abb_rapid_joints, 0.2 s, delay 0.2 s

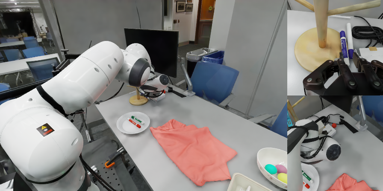R joints 23 68 18 -71 61 155 61, 635 540 63, 11 74 -66, 99 -2 14, 28. Camera 93 -329 639, 43 75 -49, 85 -53 -6
MoveAbsJ [23.4,67.6,18.4,-71.3,61.1,155.5,60.5], vmax, fine, tool0;
g_MoveTo 28.3;

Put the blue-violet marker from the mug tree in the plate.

MoveAbsJ [26.8,74.7,17.2,-61.2,57.8,154.3,63.1], vmax, fine, tool0;
g_MoveTo 28.4;
